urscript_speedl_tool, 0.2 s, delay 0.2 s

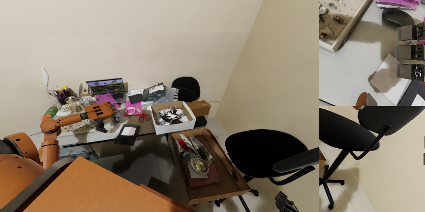R 531 572 86, 31 61 73, -68 -39 61, 114, tips -129 -30 147, -226 -162 111, -204 -195 108, -176 -221 95. L -369 590 515, -32 94 -9, 0 10 99, 66, tips -131 54 134, -159 130 129, -135 158 128, -109 182 116. Base. Head 22 38. Camera 644, 0 62 79, 100 1 0

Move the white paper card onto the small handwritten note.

speedl(in_tool([0.000, 0.000, 0.000, 0.00, 0.00, 0.00]), a=5) # right
rq_move(0) # right
set_thumb([0.000, 0.000, 0.000]) # right
set_index([0.000, 0.000, 0.000]) # right
set_middle([0.000, 0.000, 0.000]) # right
set_ring([0.000, 0.000, 0.000]) # right
speedl(in_tool([-0.010, 0.007, 0.007, -0.05, 0.02, 0.01]), a=5) # left
rq_move(117) # left
set_thumb([0.000, 0.000, 0.000]) # left
set_index([0.000, 0.000, 0.000]) # left
set_middle([0.000, 0.000, 0.000]) # left
set_ring([0.000, 0.000, 0.000]) # left
set_base([0.000, 0.000, 0.00])
set_head([0.00, 0.00])
